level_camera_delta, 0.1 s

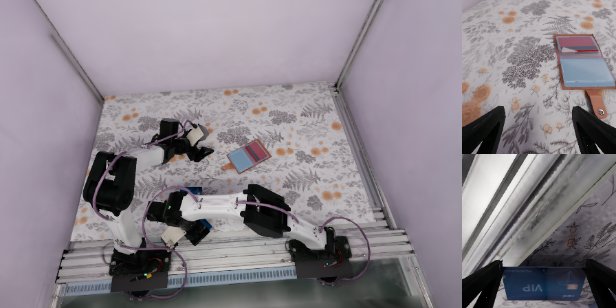R -155 887 205, 2 100 1, -70 1 71, 84. L -114 840 524, 73 55 40, 49 -2 -87, 70. Camera 912, -2 87 50, 100 2 0

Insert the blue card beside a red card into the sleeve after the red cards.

R499493500500500502486 L500500500500500500499
